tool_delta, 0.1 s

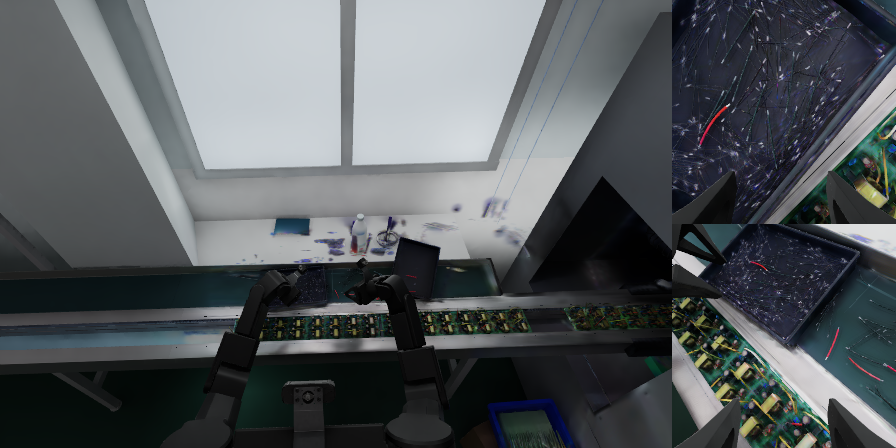R 41 991 641, -69 64 34, 64 31 70, 50. L -179 1061 674, 18 93 33, 69 13 -72, 52. Camera 1141, -1 72 70, 100 2 0

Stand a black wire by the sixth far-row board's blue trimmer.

R518512513515484496488 L530498531486478514489
